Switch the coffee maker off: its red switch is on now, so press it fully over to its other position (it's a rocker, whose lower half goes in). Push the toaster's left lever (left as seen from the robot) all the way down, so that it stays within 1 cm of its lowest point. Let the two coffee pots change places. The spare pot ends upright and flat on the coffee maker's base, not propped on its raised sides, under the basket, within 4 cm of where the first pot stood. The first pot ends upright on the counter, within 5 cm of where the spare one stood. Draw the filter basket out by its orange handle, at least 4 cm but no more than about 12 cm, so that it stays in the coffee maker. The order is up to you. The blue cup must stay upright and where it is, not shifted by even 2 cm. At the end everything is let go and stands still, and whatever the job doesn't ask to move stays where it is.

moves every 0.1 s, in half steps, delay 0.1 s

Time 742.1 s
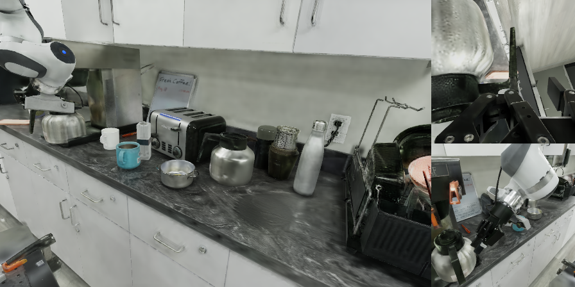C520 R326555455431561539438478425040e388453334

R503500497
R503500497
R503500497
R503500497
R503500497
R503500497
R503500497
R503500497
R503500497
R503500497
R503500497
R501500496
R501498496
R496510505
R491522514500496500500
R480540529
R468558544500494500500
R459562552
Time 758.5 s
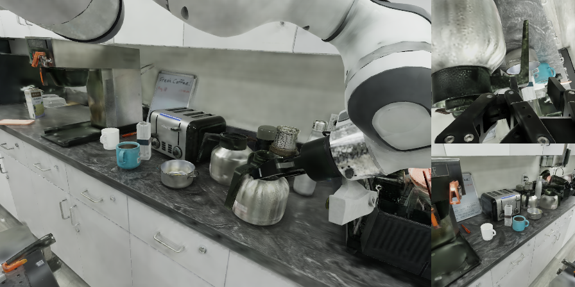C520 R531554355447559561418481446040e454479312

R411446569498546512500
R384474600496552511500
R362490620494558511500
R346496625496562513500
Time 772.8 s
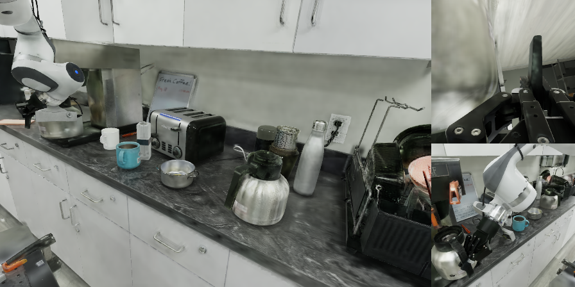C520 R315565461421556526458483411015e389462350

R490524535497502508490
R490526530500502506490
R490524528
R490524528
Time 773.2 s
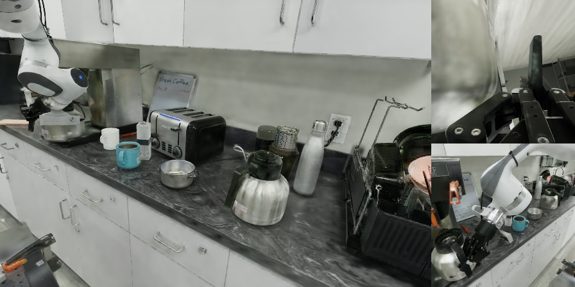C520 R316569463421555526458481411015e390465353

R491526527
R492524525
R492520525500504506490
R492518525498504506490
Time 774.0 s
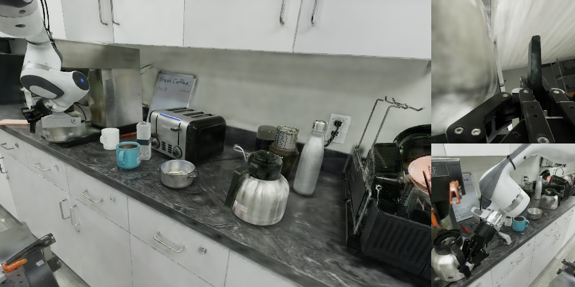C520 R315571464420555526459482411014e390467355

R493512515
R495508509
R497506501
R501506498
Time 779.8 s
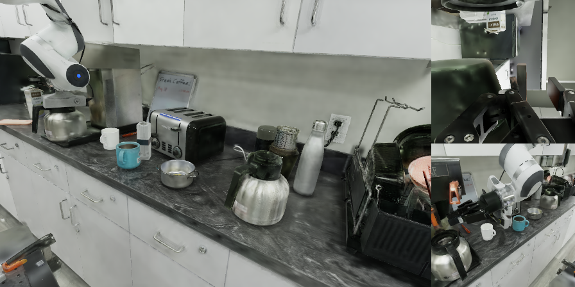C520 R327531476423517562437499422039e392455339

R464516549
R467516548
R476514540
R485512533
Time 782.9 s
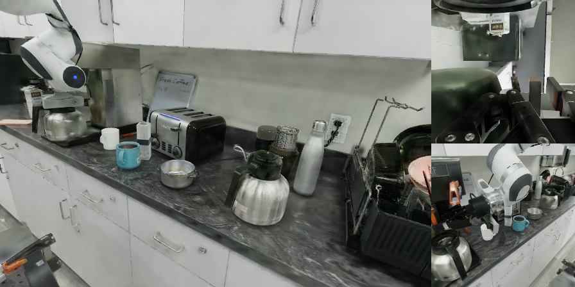C520 R321533483424517563436500423031e392460347

R501500498500500500474
R502498501500500500484
R502498501500500500484
R502498501500500500484
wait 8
R494498487
R486500474
R475500454
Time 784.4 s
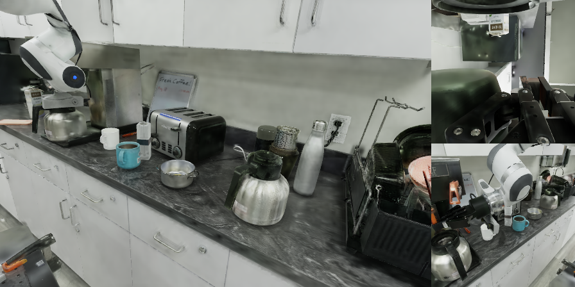C520 R321534483424518562437500423016e392460347

R465498435
R460498425
R457498420
R461498428
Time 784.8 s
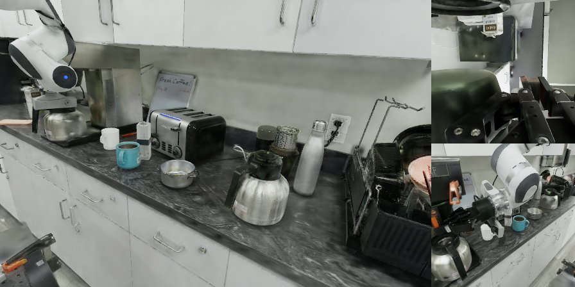C520 R317534476424518562437500423016e390458343

R468498439
R479496457
R488496473
R496496486
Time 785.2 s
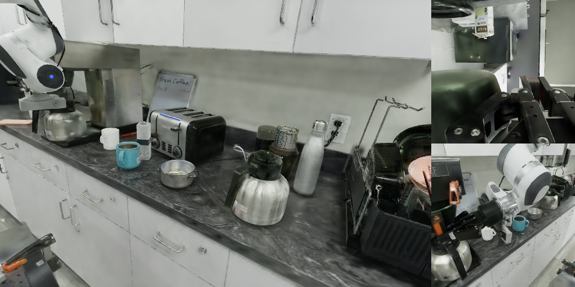C520 R312534469424518562437499423016e388455338

R499496491
R500496494
R500496494
R500496494
R500496494
R502496494502500501523
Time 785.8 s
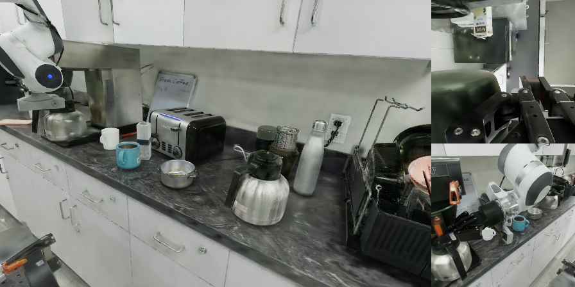C520 R312534468424519562437499423016e387455338

R502496494502500501523
R501496496502500501523
R499498497502500501514
R506496487501500503505
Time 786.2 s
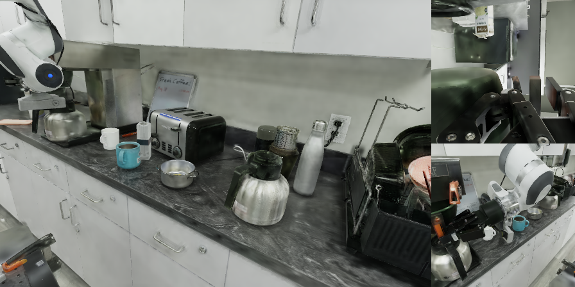C520 R313533468424519563436500423037e387454337

R518496477
R537492460500498500500
R550486445497498497500
R538484439487496489500
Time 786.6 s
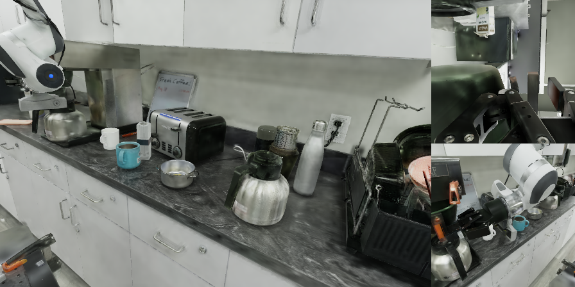C520 R317533465425518563436501423039e387452333

R520482435477492482500
R498478430467490472500
R489478431462492464500
R485478432459494459500
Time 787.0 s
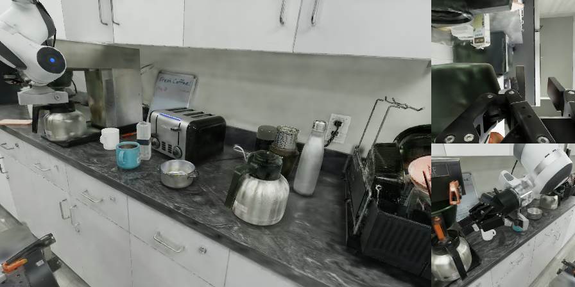C520 R322530456425531558439498421039e384449322

R483478433459494459500
R486482436459496459500
R491484440459496459500
R491486444459498459500
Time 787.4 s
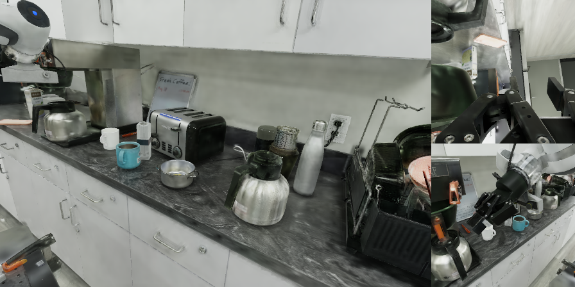C520 R320527446432558544442494419039e380447310

R489484444457496458500
R486476453458500461500
R487466464458506463500
R480456491462520470500
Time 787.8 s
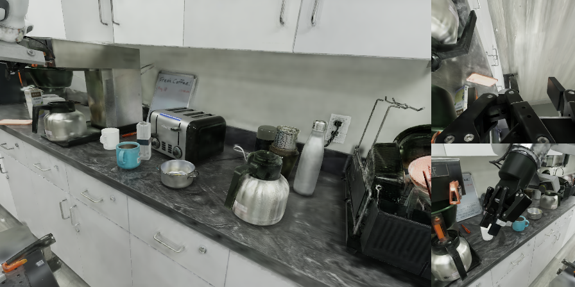C520 R319525435447580528442490419039e377447304

R477448513465534473500
R469444547475548485500
R465444573485558495500
R463450591495564503500
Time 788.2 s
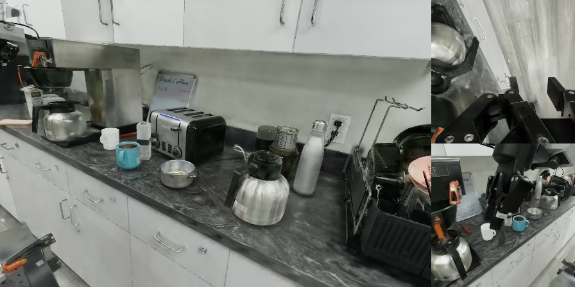C520 R318519434465591523426488433039e376447305

R464452602501568509500
R462452607507568511500
R459452609508568513500
R457450608510568514500
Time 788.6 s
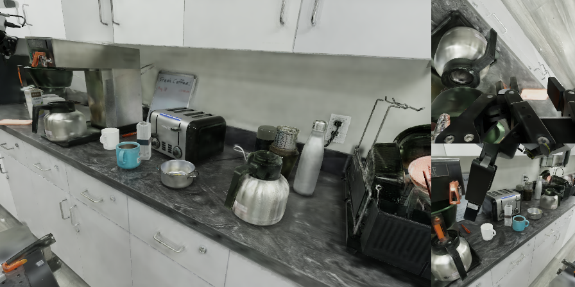C520 R316514444477591534407490464039e377447312

R455448609509568516500
R453446609509566518500
R449450607508566520500
R453452609507568517500
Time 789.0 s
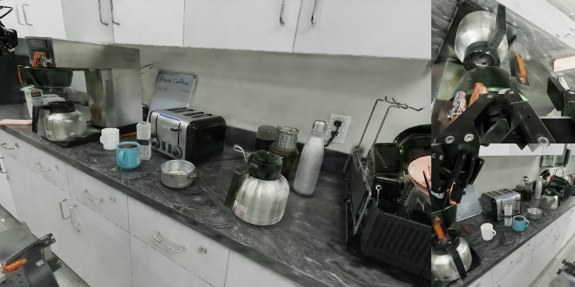C520 R313508456490588547401490498039e380449322

R455456609507568517500
R457460608506566515500
R458468606506562515500
R462478593504548514500
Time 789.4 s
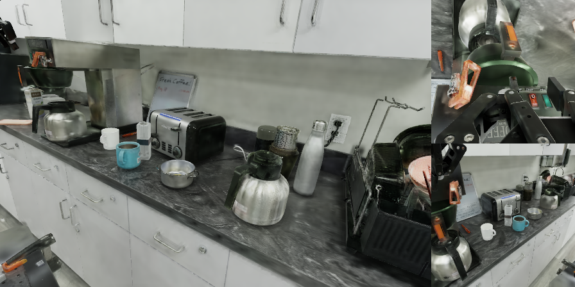C520 R310501466505585553406486531039e379455336

R465490579502536513500
R473500561499522510500
R480504546499514508500
R483506537500508506500
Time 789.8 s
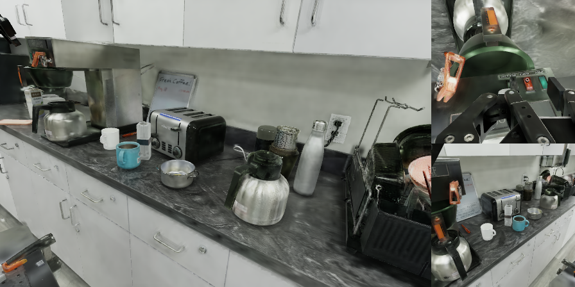C520 R308498473511584552413482546039e374461346

R486506529501504504500
R485506525
R486506523
R487506521
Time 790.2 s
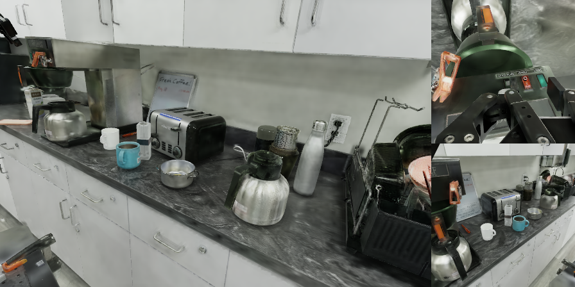C520 R307498475511585552414482548039e373463348

R492502518
R497496514
R500492506
R502490501
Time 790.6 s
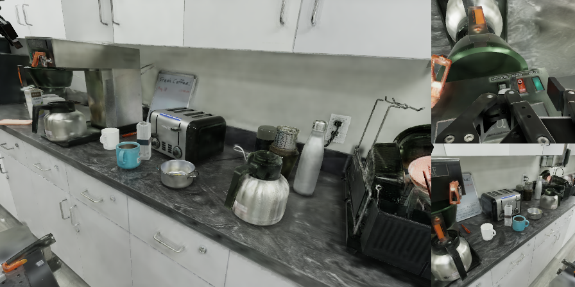C520 R306500478510585552415480548039e372465351

R501494496
R499498496
R501500496
R501500496
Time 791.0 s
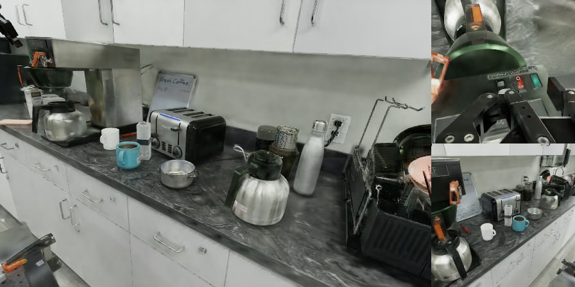C520 R305499478510585552415480548039e372465351

R503500497
R503500497
R503500497
R503500497
R503500497
R503500497
R503500497
R503500497
R503500497
R503500497
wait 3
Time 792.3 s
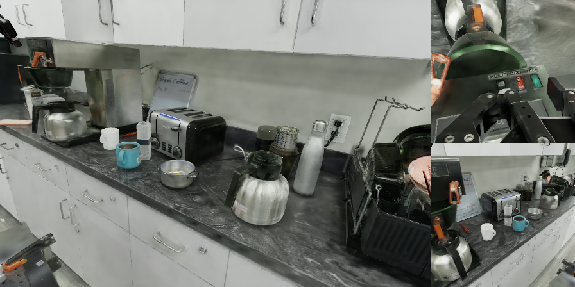C520 R305498478510585552415480548039e372465350

hold
hold
hold
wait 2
R498512506499500502468
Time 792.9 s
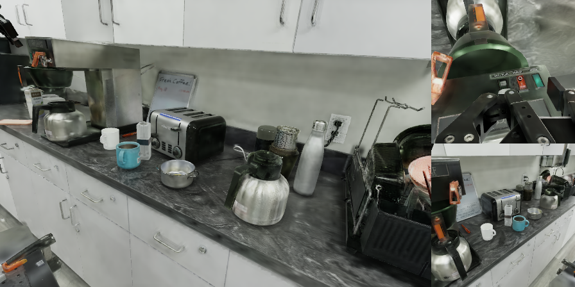C520 R306499478510585552415481548039e372465350

R496526511499500502468
R496538518499500502471
R494548523499498502481
R490554528501498503491
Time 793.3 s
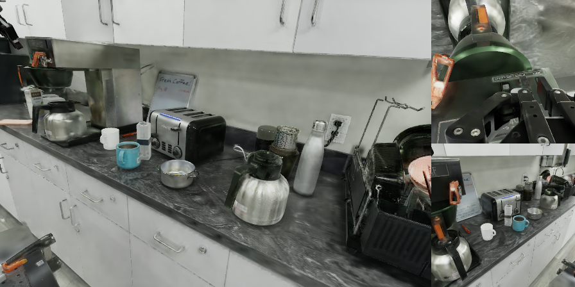C520 R307501478511585552414482549012e372465351

R489556532
R492546531
R496534530
R501520528
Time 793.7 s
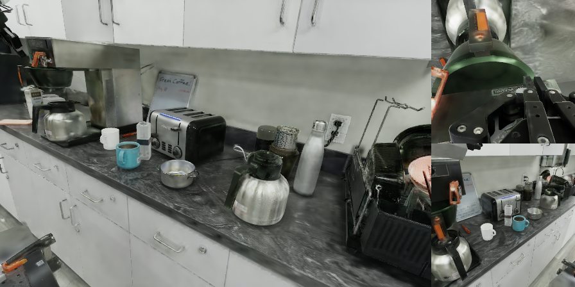C520 R307509480511585551414483548007e373466352

R504510527
R506506527
R506504527
R505504529
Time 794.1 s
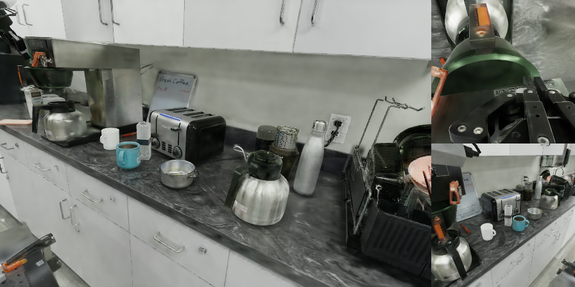C520 R309510482511585551414482548007e373467353

R502504530
R502504532
R499504534
R494504532
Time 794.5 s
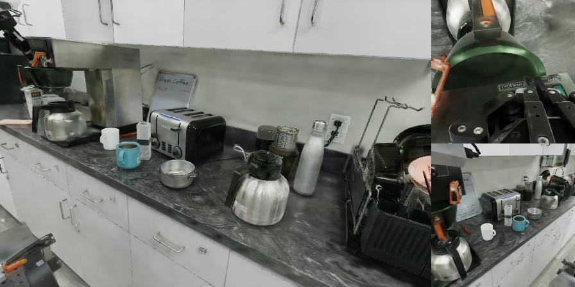C520 R312510484512585551414483549007e374467353

R490502528
R489502526
R489502526
R489502526
R489502526
R489500526
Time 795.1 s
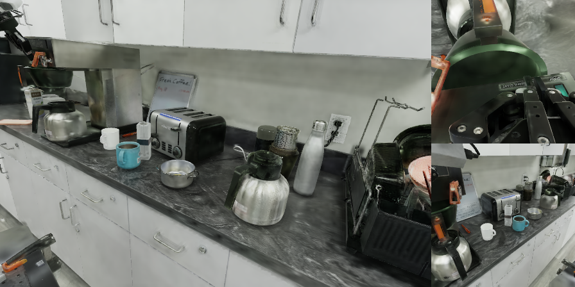C520 R312511484512585551414483548007e374467354

R490498524
R490496522
R493496521
R493496521
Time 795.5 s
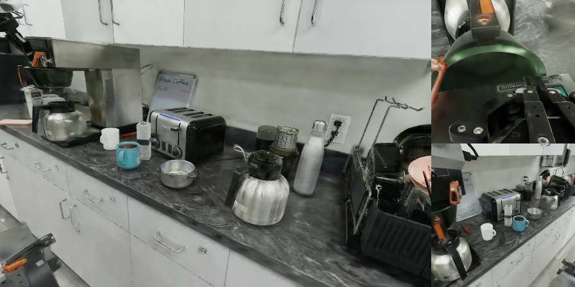C520 R312511485511585551414482548007e374468354

R489494507
R485494493
R478490471
R470486452
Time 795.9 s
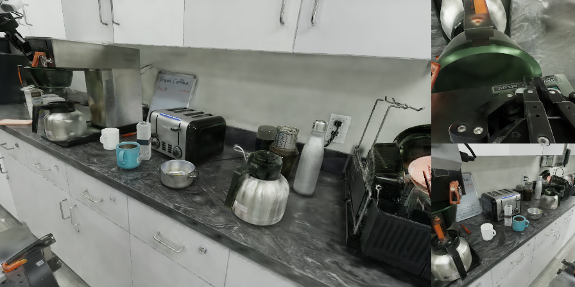C520 R310511486510585552414481547007e373468355

R470464444
R477444442
R487426445
R494418449498506499500
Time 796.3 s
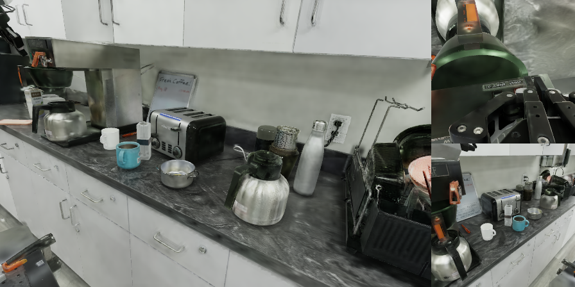C520 R306505482508584554413480545007e373467353

R495430458496506501500
R495448465493504502500
R495474471493502502500
R495492477493502502500
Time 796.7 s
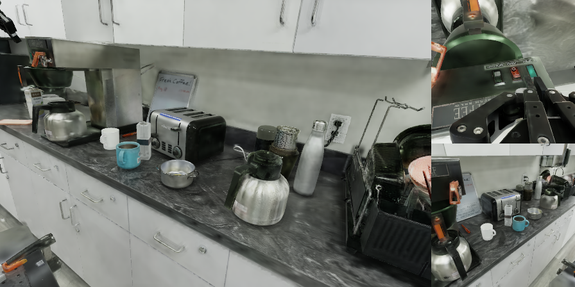C520 R306494479510583555414479547007e371465350

R494502479494502500500
R494506479492502499500
R494504479494502500500
R494504481494500500500
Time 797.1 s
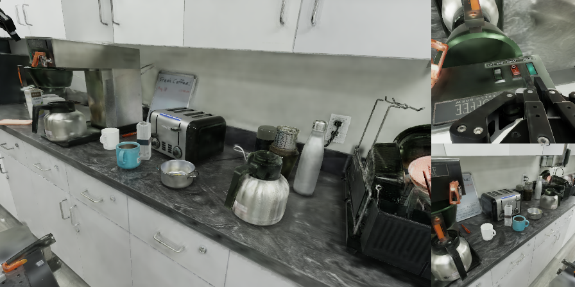C520 R306494479510583554414479547007e371465350

R495504484
R498502489
R500500494
R501498496
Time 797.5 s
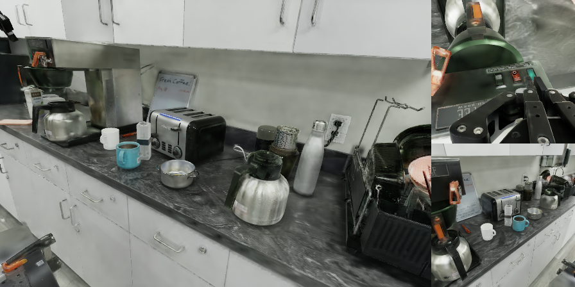C520 R305494477510585552414480548007e371465350

hold
hold
hold
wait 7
R502494488500502500540
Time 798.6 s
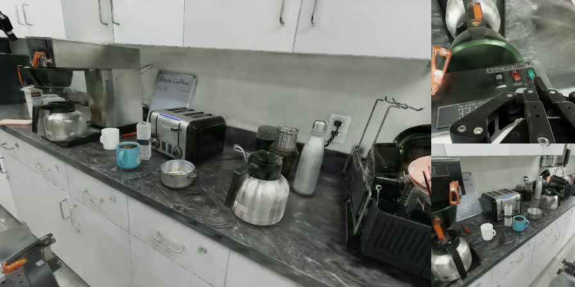C520 R305494477510585552414480547007e371465350

R500486475500502500540
R498470451500500500540
R497458427500500500540
R497452415501502498540
